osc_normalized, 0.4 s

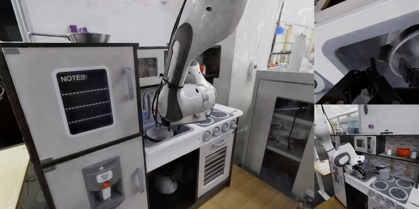R 668 -70 4, 43 -18 -89, 39 92 0, 42. Camera 165 344 331, 80 -52 -31, -56 -83 -4

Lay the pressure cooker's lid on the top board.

[-0.262, -0.131, 0.513, -0.108, -0.193, 0.386, -0.93]
